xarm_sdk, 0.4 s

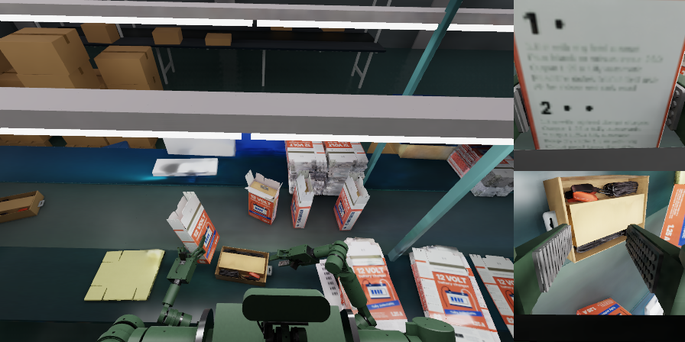R 381 -46 201, 16 63 -76, 18 74 65, 50. L 474 337 243, 98 -18 -8, -15 -94 31, 68. Camera -75 57 1292, 69 0 -72, 1 -100 1
right.set_servo_cartesian([381.2, -46.3, 201.2, 139.2, 0.2, 166.1])
right.set_gripper_position(504)
left.set_servo_cartesian([473.7, 337.2, 243.1, 105.1, -71.5, 65.2])
left.set_gripper_position(680)

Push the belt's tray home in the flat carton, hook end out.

right.set_servo_cartesian([371.9, -27.4, 177.3, 152.7, 0.7, 168.0])
right.set_gripper_position(517)
left.set_servo_cartesian([466.0, 387.8, 219.7, 258.4, -70.5, -86.7])
left.set_gripper_position(567)
